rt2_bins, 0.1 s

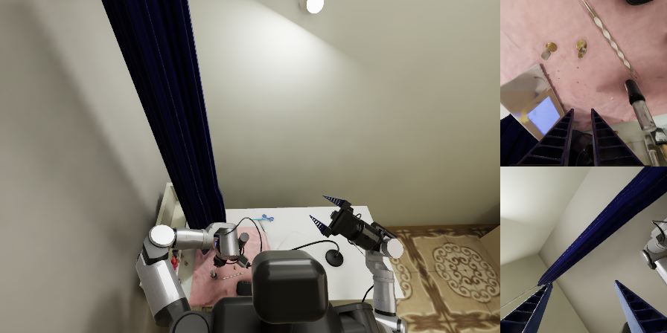R 383 -204 437, 44 81 38, -55 58 -60, 84. L 370 178 60, 14 16 -98, -88 48 -5, 25. Camera -96 56 1184, 68 -2 -73, -5 -100 -1

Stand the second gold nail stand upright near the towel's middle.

0 128 128 128 128 128 128 46 126 143 129 134 128 138 190
